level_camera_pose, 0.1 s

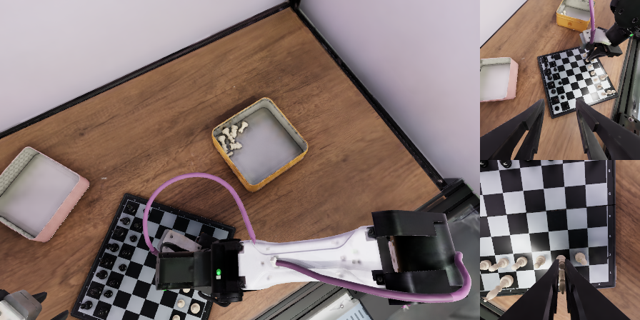R -82 705 28, -31 94 13, 38 0 92, 7. L -295 547 -54, 38 75 55, 83 -2 -56, 43. Camera 750, 1 94 34, 100 -2 0
R479676257469594513538500592007 L426637236538575555583498444043

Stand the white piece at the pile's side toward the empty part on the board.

R479676257469594513538500592030
